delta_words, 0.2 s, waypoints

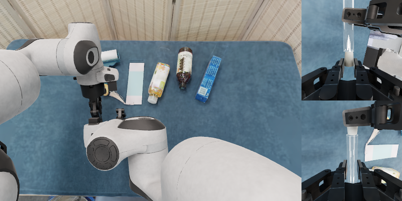R -99 728 218, 0 89 45, -2 -45 89, 19. L -185 719 224, 4 76 -65, 17 -65 -74, 18. Camera 858, 0 92 39, 100 0 0

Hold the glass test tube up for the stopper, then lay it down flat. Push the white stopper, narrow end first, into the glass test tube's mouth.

R right 1 tipaway 0 close 19 L right 10 down 2 away 1 tipleft 1 close 18
